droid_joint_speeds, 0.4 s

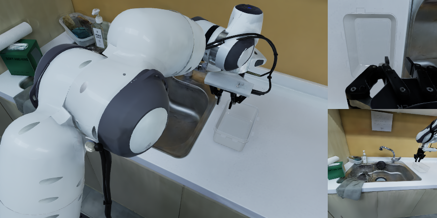R joints -10 23 -5 -96 2 120 -15, 644 -168 411, 0 0 -100, 3 100 0, 39. Camera 4 -240 1051, 60 29 -74, 44 -90 0

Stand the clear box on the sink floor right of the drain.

[-0.01, 0.06, 0.01, -0.06, 0.02, 0.10, -0.04, 0.55]
